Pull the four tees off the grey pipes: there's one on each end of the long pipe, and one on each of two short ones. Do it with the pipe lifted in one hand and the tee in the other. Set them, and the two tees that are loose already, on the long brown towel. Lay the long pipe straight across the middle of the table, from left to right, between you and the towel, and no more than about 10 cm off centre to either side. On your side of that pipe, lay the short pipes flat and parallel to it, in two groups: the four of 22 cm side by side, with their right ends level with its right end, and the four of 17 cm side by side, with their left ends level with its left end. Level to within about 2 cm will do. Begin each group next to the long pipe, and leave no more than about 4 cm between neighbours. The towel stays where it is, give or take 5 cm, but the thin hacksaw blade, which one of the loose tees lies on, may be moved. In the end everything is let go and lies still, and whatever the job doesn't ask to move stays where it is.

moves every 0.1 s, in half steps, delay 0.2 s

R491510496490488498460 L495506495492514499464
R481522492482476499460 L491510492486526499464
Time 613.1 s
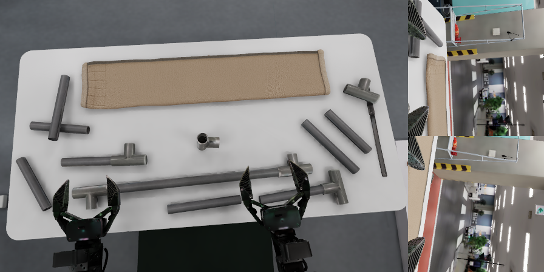C576 R545657284484497599598489516094e575642137 L434675275490503599599502510093e453641133

R481520490480472496464e587498512 L482506488483532503468e379466484
R481520492481470494479e605498524 L484508489481532503481e368458490
R475516493481468492494 L488512488481534505495
R477516494481470492500 L488512488483534505500
R481514494481470490500e570500541 L482510488482532507500
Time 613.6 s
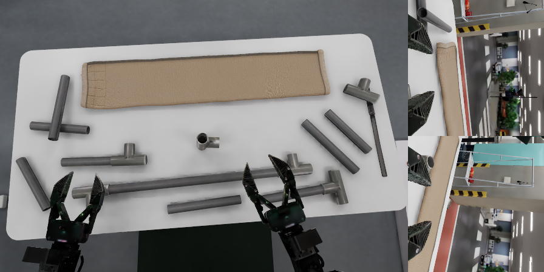C576 R539664281463514592592492539054e588641139 L432677273514516598599500486058e435635131

R483514495484470489500e570500552 L480512488482532507500
R481514494486470487500 L482510488484532507500
R479518494484470489500 L479512490484532509500
R480516496484470487500 L481512490484532509500
R482514499486470485500 L479512490484530509500
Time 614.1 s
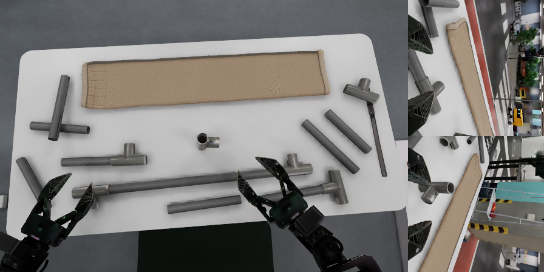C576 R533670278442533574577494564054e602641150 L429680270541531586590499457058e417628135

R478516498486470485500 L481510492484530511500
R478520496487468483500 L481510492486532512500
R478520496487468481500 L481508492488532512500
R478520496487470481500 L481510492487532514500
R477520494489468482500 L483510493487534514500
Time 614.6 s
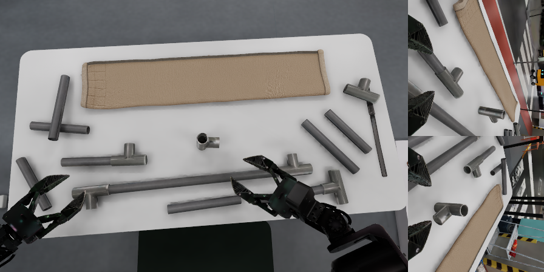C576 R528676276430551550556496583054e612641169 L425684266560546565574498433058e402620146

R477522494489468482500 L483510493489532514500
R480524496491468480500 L483512493491532515500
R478524496494468479500 L485512491491534515500
R481524494494468479500 L483512493491532517500
R479524494494468479500 L483510493491532517500
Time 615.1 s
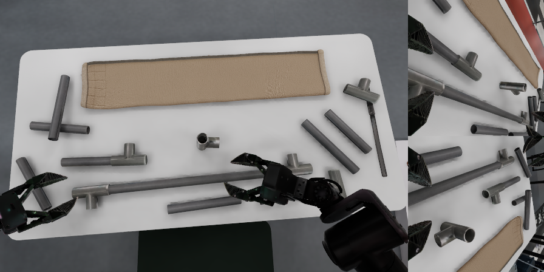C576 R523682273429567523530498596054e616638191 L422687263569560540552498414058e393614159

R482524497496472479500 L485510493493530515500
R482518497497476481500 L487508495495526513500
R485514495499480486500 L491506496498520512500
R492508499499488492500 L494502501499512508500
R494510499499490494500 L496502499499510506500
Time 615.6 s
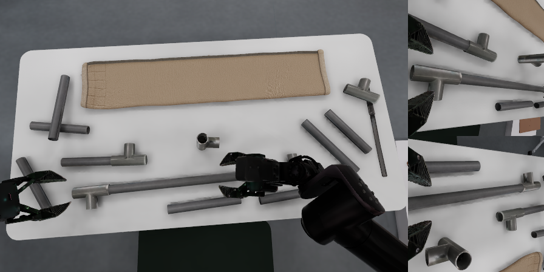C576 R518688271440580503503499600054e613633209 L418689261568571517527497404058e389610172

R493512497499488492500 L494504497499512506500
R489512496500486490500 L493504495499516508500
R489510496498484489500 L491504496499516508500
R493508497499488492500 L494502501499512506500
R498504502501494496500
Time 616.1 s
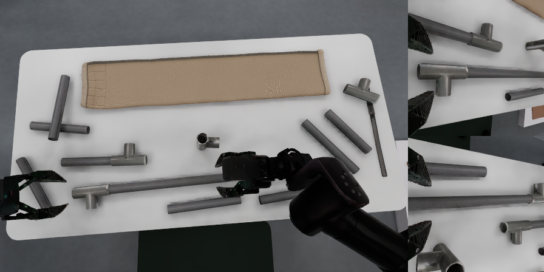C576 R516690271445583496494500600054e611632215 L416691259565575509517497401058e389610175

hold
hold
hold
hold
hold
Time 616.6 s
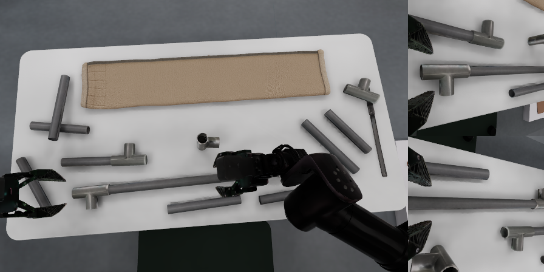C576 R516690271447585494490500599054e609631218 L416691260564576506513497401058e389611177

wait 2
R494518499 L504516499
R490534498 L511532498
R491548494 L516540499
R491550494 L516540501500498500500
R491546496 L514536501
R491540496 L512534500
R494532497 L510528502
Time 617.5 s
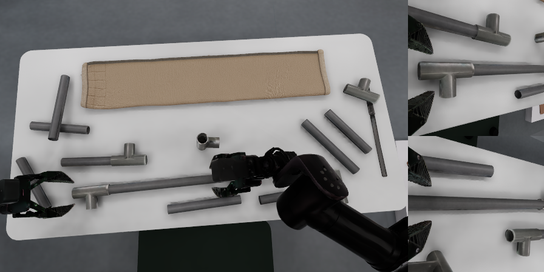C576 R513700270447585494489500599054e606633217 L419700259564577506514497401058e392616178

R494528497 L510522502
R498516498500502500460 L506510503502500500460
R500506498500502500460 L502502502502500500460
R500502500500500500460 L500500502500498500460
R500500502500500500473 L498500500500500500468
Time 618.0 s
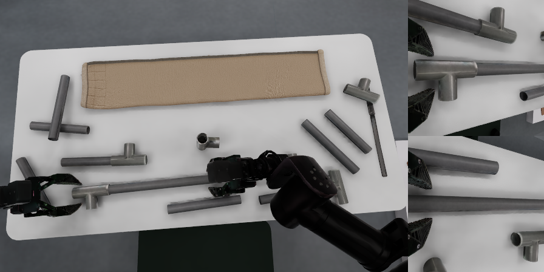C576 R512705270447585494490500599036e604635216 L421704259564577507514497401042e393619179

R500500500500500500474 L498500500500500500469
R500500500500500500474 L500500500500500500469
R500500500500500500474 L500500500500500500469
R500484500 L500484500
R500468500 L500468500
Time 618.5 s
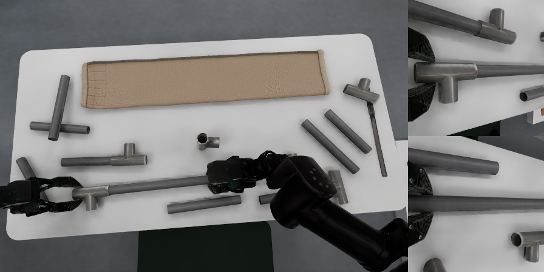C576 R512705270447585494490501599027e605635216 L420704259564577507514498401032e393618178

R499448504 L498450502
R499438506 L498442502
R497432506 L498438502
R497432504 L498436500
R497434504 L498438500
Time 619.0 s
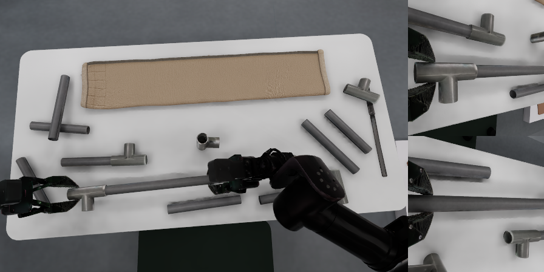C576 R512695269448585493490502599027e606633218 L421693259564576507514497401032e389611176

R499436504 L498442502
R499460504 L498466502
R499482504 L498488500
R500494502
R500494502
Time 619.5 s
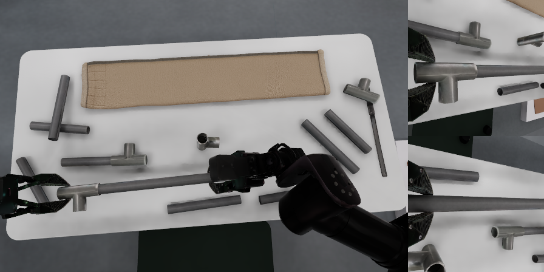C576 R512684270448585494490501599027e607630221 L421682259564576507514498401032e386603174

R500496502
hold
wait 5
L492500501
L486500499
L474500497
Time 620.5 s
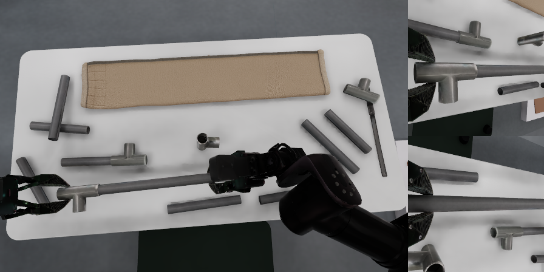C576 R512683270447585494490501599027e607630221 L420682259564576507513498401032e386603174

L464500497
R506504503 L460502499
R511506506 L459504501
R504504503 L477498502
L486498501
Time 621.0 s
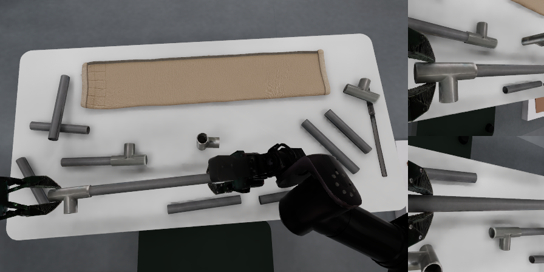C576 R511683270447585494489501599027e607630221 L414682258564577507514497401032e386603174

L488498500
L488498500
L488498500
L488498500
L494500501
